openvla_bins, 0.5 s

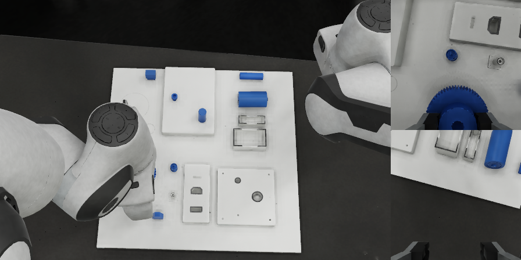R 263 -55 1022, 0 39 92, -23 -90 37, 49. L -107 77 1016, 3 30 95, 15 94 -30, 33. Camera 1021, 0 -38 -92

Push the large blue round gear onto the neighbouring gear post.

128 128 128 128 128 128 165 128 129 130 128 128 128 72
